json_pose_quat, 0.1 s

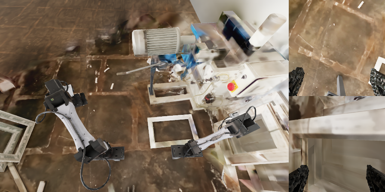R 196 -752 359, 36 -61 -70, 3 -75 66, 80. L 233 418 703, 40 18 -90, 41 -91 0, 94. Camera -119 48 1375, 51 -3 -86, -3 -100 2
{"right": {"position": [0.196, -0.752, 0.359], "rotation": [0.346, 0.920, 0.078, 0.167], "gripper": 0.080}, "left": {"position": [0.233, 0.418, 0.703], "rotation": [0.048, -0.953, -0.203, -0.221], "gripper": 0.094}}

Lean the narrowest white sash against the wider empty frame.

{"right": {"position": [0.211, -0.673, 0.266], "rotation": [0.201, 0.968, 0.049, 0.143], "gripper": 0.079}, "left": {"rotation": [0.047, -0.953, -0.202, -0.221]}}
